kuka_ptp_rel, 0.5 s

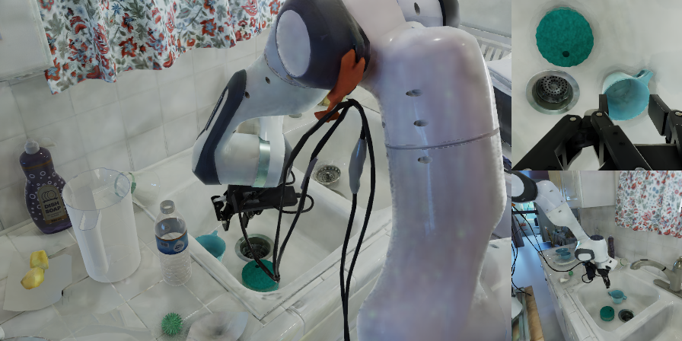R joints -15 26 2 -130 25 165 -16, 555 -128 4, 19 8 -98, 33 93 14, 44. Camera -95 393 764, 60 -54 -59, -67 -74 0

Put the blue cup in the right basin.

PTP_REL {A1 -6.47, A2 10.54, A3 6.40, A4 7.06, A5 4.43, A6 6.80, A7 -3.07}
GRIP(44.0)
